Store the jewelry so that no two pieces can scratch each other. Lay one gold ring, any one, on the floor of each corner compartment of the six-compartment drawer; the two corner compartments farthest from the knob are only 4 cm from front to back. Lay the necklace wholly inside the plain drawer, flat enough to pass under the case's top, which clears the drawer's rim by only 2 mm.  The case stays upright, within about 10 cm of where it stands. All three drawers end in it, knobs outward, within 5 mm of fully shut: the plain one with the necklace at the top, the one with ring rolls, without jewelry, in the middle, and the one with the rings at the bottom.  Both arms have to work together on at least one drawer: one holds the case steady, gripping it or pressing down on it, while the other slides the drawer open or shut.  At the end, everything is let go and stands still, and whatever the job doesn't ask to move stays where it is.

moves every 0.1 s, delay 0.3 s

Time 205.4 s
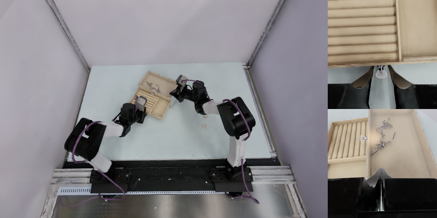C559 R500710407415518550551496586000 L463730385543551575587501450018

R500515496495498497500
R500515495495498497500
R500515495495498497500
R500515495495498497500
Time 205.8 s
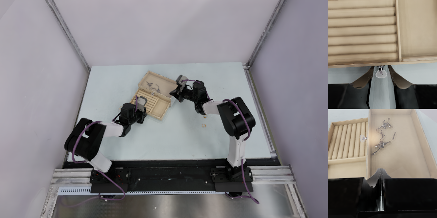C559 R500710407415518550551496586000 L463731385542552574587501450018

R500515495495498497500 L499500498
R500515495495498497500 L498500498500501500490
R500515495495498497500 L498501497
R500515495495498497500 L498501497
R500515495495498497500 L499500498
R500515495495498497500 L499500498
R500515496495498497500 L499500498
R500515495495498497500 L499500498501501499490
R500515495495498497500 L499500499503501498490
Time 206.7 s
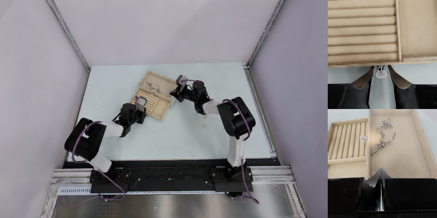C559 R500710407415518550551496586000 L463731385542551575587501450018

R500515495495498497500 L500500499503501498490
R500515495495498497500 L502496503504501498490
R500515495495498497500 L503495505503501498490
R500515495495498497500 L503494505503501498490
R500515496495498497500 L503494505503501498490
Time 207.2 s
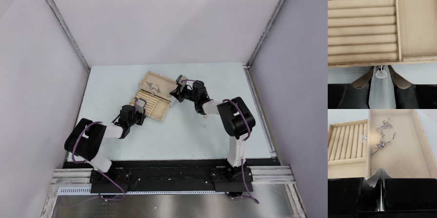C559 R500710407415518550551496586000 L462732383543552574586501450018

R500515495495498497500 L503494505503500498490
R500515495495498497500 L503494505503500498490
R500515495495498497500 L503495505
R500515495495498497500 L502497503
R500515495495498497500 L502498502
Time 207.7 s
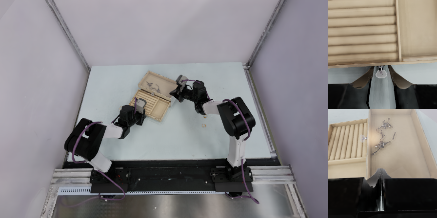C559 R500710407415518550551496586000 L462732383543551575586501450018

R500515495495498497500 L501499501
R500515495495498497500
R500515495495498497500
R500515495495498497500
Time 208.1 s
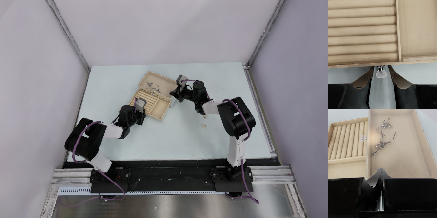C559 R500710407415518550551496586000 L462731384543549576586501449018

R500515496495498497500
R500515496495498497500
R500515495494498497500
R500515495495498497500
R500515495495498497500
R500515495495498497500
R500515495495498497500
R500515495495498497500
R500515496495498497500 L501499503
R500515495495498497500 L503499506
R500515495495498497500 L503499507
R500515495495498497500 L503499506
R500515495495498497500 L503497506
R500515495495498497500 L503495506
R500515495495498497500 L502495506
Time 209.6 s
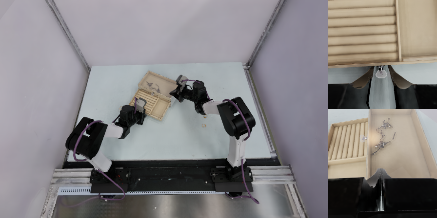C559 R500710407415518550551496586000 L462732385544549575586501450018

R500515495495498497500 L503497506500500500490
R500515495495498497500 L502500505499500501490
R500515495495498497500 L501503502
R500515495495498497500 L500502501
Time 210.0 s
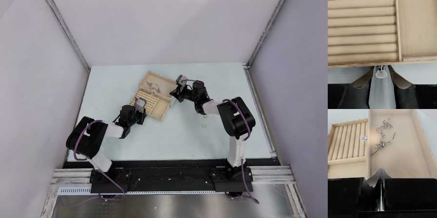C559 R500710407415518550551496586000 L463731386544548576586501450018

R500515495495498497500
R500515495495498497500
R500515495495498497500 L500501503
R500515495494498497500 L501501504
R500515495494498497500 L501501504
R500515495494498497500 L501500503
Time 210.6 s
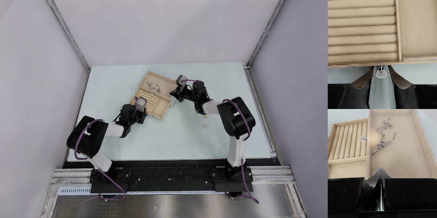C559 R500710408415518550551496586000 L463732386544549576586501450018

R500514495494498498500 L500500502
R500514495495498498500
R500514494495498498500
R499514494495498498500
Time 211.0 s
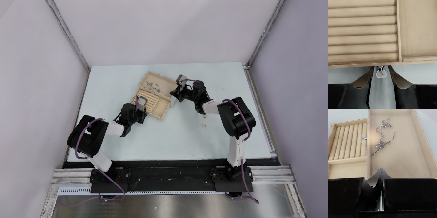C559 R501710408416518551551496586000 L463732387544550575586501449018

R499515494495498498500
R500514494495498498500
R500514495495498498500
R500514495495498498500
R499515494495498498500
R499514494495498498500
R500514494495498498500
R500515495495498498500 L499501499
R500514495495498498500 L498502497
R500514494495498498500 L499502497
R500514494495498498500 L499502497
R499515494495498498500 L499502497
R499515494495498498500 L498502498
R500514495495498498500 L499501499
R500514495495498498500 L500501501
R500514495495498498500
R499514494495498498500
R500514494495498498500
R500515494495498498500
R500515495495498498500
R500515494495498498500
R499514494495498498500
R499514494495498498500
R500514494495498498500
R500514495495498498500
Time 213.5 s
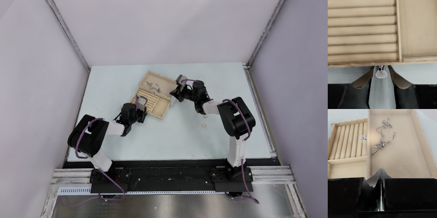C559 R501710408416518551551496586000 L463732387543549575586501450018

R500514495495498498500
R500515494495498498500
R500514494495498498500
R499514494495498498500 L498504495494499503490
R499514494495498498500 L496507490489497506490
R500514494495498498500 L497504490487497508490
R500514495495498498500 L497502487486497508490
R500514495495498498500 L499498492487498508490
R500515494495498498500 L501495498489499507490
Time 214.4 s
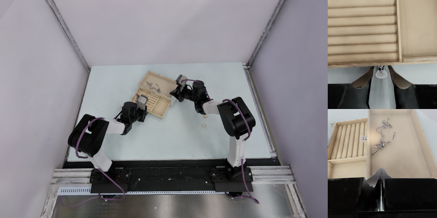C559 R501710408416518551551496586000 L464732388542552574587501450018

R500515494495498498500 L508495512492499505490
R499515494495498498500 L514496523495500503490
R499515494495498498500 L519501532497500502490
R500514494495498498500 L521503534
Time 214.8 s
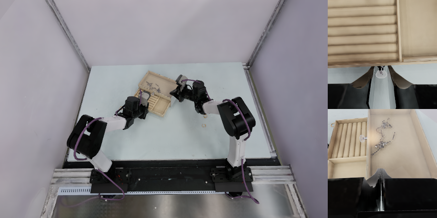C559 R501710408416518551551496586000 L466729390539560570587501451018

R500515495495498498500 L519501528498500500509
R500515495494498498500 L518499523
R500514494495498498500 L516495518499500498514
R499514494495498498500 L515494516500500497511
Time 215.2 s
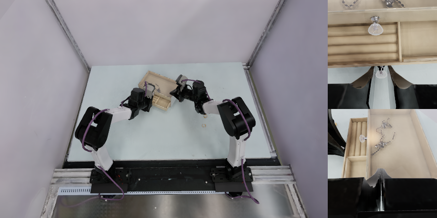C559 R501710408416518551551496586000 L471728401538561569587501451018

R499514494495498498500 L513499512500500497508
R499515494495498498500 L511506510500500498500
R500515495495498498500 L509510507
R500515495495498498500 L508511505497500500500
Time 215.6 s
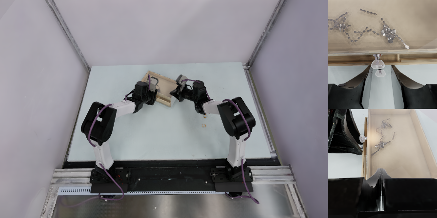C559 R501710408416518551551496586000 L476724410539558572588502452030

R500514495495498498500 L506507502
R500514494494498498500 L505503501
R499515494494498498500 L505501500
R499515494494498498500 L505500500
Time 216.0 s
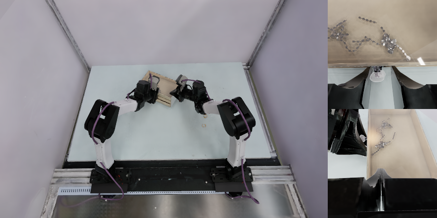C559 R501710408416518551551496586000 L478726413538558571588501452029

R499514494494498498500 L505500500
R500514494494498498500 L505500500
R500514494494498498500 L505500500
R500515494494498498500 L504500500
R499515494494498498500 L504499500
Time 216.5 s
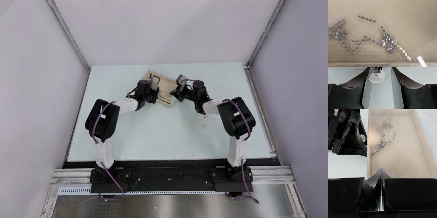C559 R501710408416518551551496586000 L478727413538559571588501452029

R499514494494498498500 L504499500
R499515494494498498500 L504499500
R500514494494498498500 L503499500
R500515494494498498500 L503499500
R499515494494498498500 L503499500
R499515494494498498500 L503499500
